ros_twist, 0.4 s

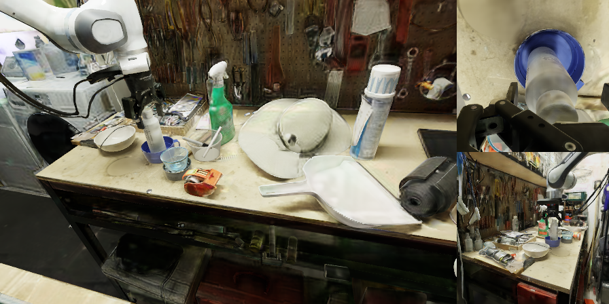R 541 -173 127, -1 0 -100, 99 -17 -1, 88. Camera -25 -613 447, 78 27 -56, 28 -96 -8

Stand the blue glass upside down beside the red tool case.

twist: {linear: {x: -0.013, y: -0.021, z: 0.110}, angular: {x: 0.21, y: -0.08, z: -0.08}}
gripper: {position: 0.088}
